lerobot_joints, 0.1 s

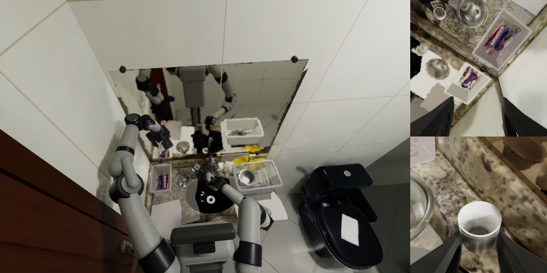R joints -5 31 -39 -116 3 36 -10, 480 23 75, 61 56 -56, 76 -61 22, 35. L joints -113 27 -109 -45 35 -54 -81, 476 194 416, 0 0 -100, -58 82 0, 48. Camera -93 -5 1182, 62 -4 -79, -8 -100 -2
{"right_j1.pos": -5.2, "right_j2.pos": 30.7, "right_j3.pos": -38.7, "right_j4.pos": -116.5, "right_j5.pos": 2.8, "right_j6.pos": 36.0, "right_j7.pos": -9.7, "right_grip.pos": 39, "left_j1.pos": -113.0, "left_j2.pos": 27.1, "left_j3.pos": -108.8, "left_j4.pos": -45.2, "left_j5.pos": 34.9, "left_j6.pos": -54.3, "left_j7.pos": -80.9, "left_grip.pos": 53}

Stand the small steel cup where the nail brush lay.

{"right_j1.pos": 0.3, "right_j2.pos": 27.8, "right_j3.pos": -34.3, "right_j4.pos": -114.4, "right_j5.pos": 6.5, "right_j6.pos": 31.3, "right_j7.pos": -7.4, "right_grip.pos": 32, "left_j1.pos": -113.0, "left_j2.pos": 27.1, "left_j3.pos": -108.8, "left_j4.pos": -45.2, "left_j5.pos": 34.9, "left_j6.pos": -54.3, "left_j7.pos": -80.9, "left_grip.pos": 54}
